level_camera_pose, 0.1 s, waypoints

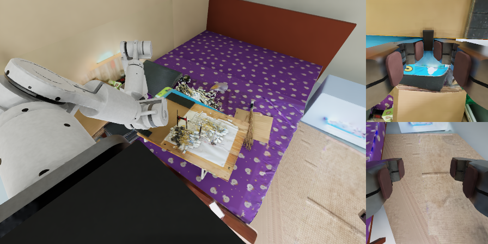R 817 823 140, 53 68 51, 69 0 -73, 101. L -260 823 735, 0 100 0, -53 0 -85, 30. Base. Head 45 50. Camera 819, 0 76 65, 100 0 0
R704706285553568551569500427101 L435706434500600500447500415030 B500500500 E500500

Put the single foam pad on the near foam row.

L436706434500600500447500415023 E495500
